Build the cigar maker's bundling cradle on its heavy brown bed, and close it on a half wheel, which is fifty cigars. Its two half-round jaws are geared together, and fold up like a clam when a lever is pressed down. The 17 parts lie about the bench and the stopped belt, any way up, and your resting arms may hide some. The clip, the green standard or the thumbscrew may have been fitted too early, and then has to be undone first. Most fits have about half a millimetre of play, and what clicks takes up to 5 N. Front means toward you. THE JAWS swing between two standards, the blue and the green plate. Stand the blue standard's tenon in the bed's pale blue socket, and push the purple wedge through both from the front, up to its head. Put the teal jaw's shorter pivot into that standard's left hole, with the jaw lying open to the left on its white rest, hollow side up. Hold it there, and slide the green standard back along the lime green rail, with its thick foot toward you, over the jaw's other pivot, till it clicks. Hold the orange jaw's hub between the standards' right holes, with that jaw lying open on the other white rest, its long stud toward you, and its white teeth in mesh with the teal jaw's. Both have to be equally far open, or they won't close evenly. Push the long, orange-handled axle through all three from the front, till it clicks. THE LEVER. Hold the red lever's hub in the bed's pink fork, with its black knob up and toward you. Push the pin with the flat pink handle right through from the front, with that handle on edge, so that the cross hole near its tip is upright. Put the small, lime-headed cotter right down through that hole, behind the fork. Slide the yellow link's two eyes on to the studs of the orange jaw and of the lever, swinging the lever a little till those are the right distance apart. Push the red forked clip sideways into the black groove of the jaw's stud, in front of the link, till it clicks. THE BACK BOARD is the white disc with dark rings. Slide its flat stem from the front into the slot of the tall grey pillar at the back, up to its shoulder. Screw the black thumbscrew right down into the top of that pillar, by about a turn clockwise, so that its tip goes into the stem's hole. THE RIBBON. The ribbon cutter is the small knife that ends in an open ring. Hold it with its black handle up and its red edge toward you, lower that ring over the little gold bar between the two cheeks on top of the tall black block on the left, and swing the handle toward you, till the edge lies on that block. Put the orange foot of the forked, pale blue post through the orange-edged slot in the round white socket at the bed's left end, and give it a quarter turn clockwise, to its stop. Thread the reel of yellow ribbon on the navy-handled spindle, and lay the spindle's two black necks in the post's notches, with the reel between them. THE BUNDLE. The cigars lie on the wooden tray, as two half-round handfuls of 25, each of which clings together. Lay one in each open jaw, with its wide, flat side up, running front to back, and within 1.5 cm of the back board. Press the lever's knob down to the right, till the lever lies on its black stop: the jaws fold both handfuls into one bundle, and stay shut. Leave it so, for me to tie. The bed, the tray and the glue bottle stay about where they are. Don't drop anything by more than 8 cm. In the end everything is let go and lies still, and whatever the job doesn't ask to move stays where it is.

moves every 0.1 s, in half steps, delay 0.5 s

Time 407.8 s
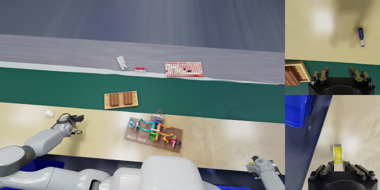C563 R702804271548587514473500596024e638673198 L383786350500583556400501499052e375655254

hold
hold
L500506506500500500472
L500514508498500500472
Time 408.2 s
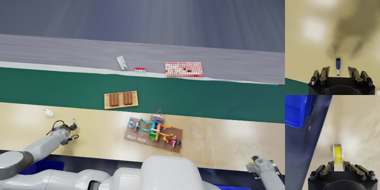C563 R702804271548587514473500596024e638673198 L367802333488589544405502470052e371662250

L498518508498500500480
L497516508498500500495
L497514508
L498512508
